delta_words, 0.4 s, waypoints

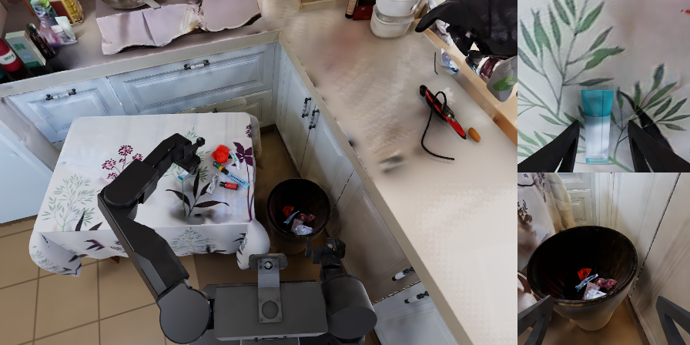R 252 1131 398, -5 34 94, 100 -1 6, 99. L -274 1042 657, 0 100 0, 81 -1 -58, 47. Camera 1054, 1 85 53, 100 -1 0

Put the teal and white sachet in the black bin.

R right 0 tipaway 0 L left 1 tipaway 0 close 4
